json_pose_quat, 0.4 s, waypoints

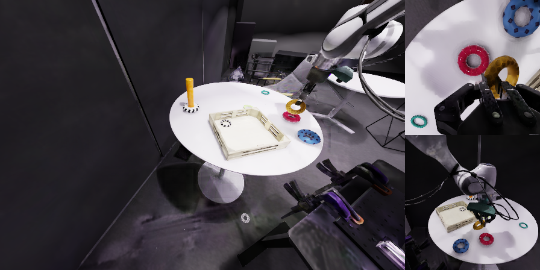R 558 -184 119, 1 1 -100, -35 94 1, 19. Camera 269 524 440, 63 -31 -71, -43 -90 1
{"arm": {"position": [0.558, -0.184, 0.119], "rotation": [0.004, -0.179, 0.984, 0.004], "gripper": 0.019}}

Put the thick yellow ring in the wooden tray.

{"arm": {"position": [0.558, -0.036, 0.128], "rotation": [-0.019, -0.175, 0.982, 0.066], "gripper": 0.000}}
